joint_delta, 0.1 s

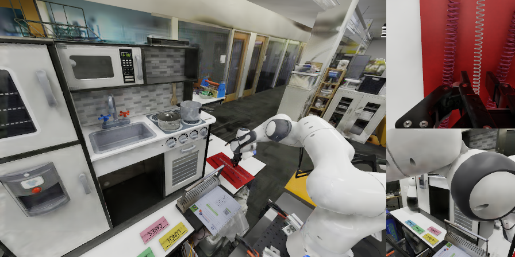R joints -43 79 11 -67 -20 144 -23, 578 -401 49, 0 -1 -100, 6 100 -1, 27. Camera 79 524 907, 66 -58 -48, -63 -77 6

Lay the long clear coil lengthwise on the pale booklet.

R501515506517500494485501
